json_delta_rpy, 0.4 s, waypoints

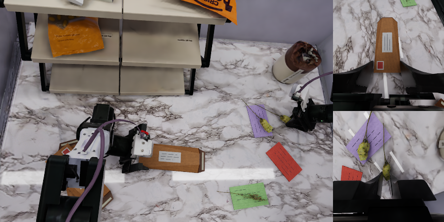R 436 -363 24, 28 48 -83, 84 -54 -3, 19. L 315 138 18, -9 -91 -40, -99 10 0, 80. Camera 144 210 858, 35 -15 -92, -3 -99 15

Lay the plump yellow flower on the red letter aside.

{"right": {"position": {"x": 3.6, "y": 3.8, "z": -5.4}, "rotation": {"roll": 1.1, "pitch": -1.8, "yaw": 1.0}, "grip": 0.41}, "left": {"position": {"x": 5.9, "y": -0.7, "z": 0.0}, "rotation": {"roll": 0.8, "pitch": -1.3, "yaw": 0.0}, "grip": 0.64}}
